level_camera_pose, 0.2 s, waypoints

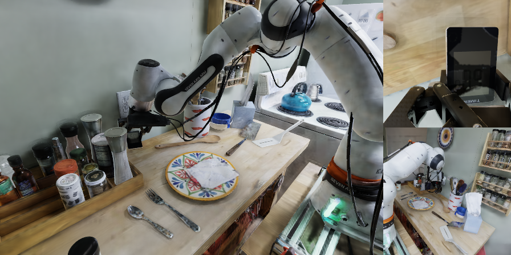R -237 413 696, -30 94 17, -87 -19 -46, 60. Camera 472, 2 45 89, 100 -4 0
R441603424470594517413481454060

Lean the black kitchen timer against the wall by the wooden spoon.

R449600426464588531418486445020
